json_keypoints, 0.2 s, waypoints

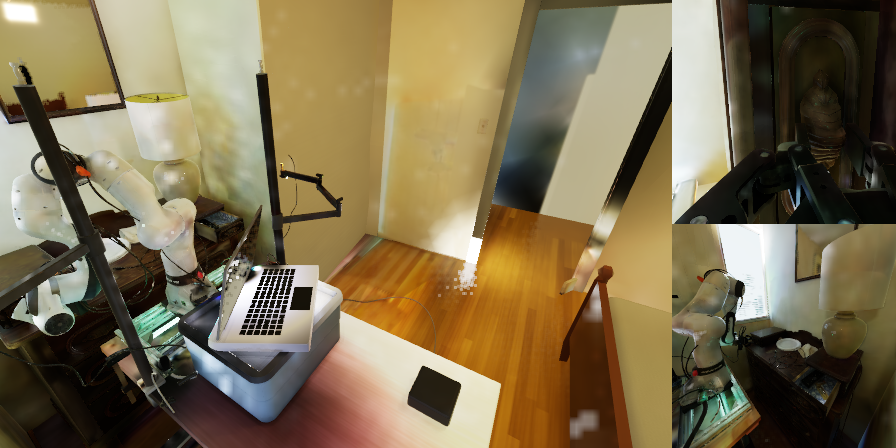R 399 349 41, 96 -5 -28, -28 1 -96, 30. Camera -1014 479 856, 49 -73 -47, -83 -55 0
{"arm": {"points": [283.4, 355.3, 74.1, 405.5, 348.5, 65.0, 391.7, 349.2, 17.1]}}

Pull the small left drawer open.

{"arm": {"points": [239.0, 353.8, 73.9, 357.0, 347.6, 50.6, 351.5, 347.9, 31.4]}}
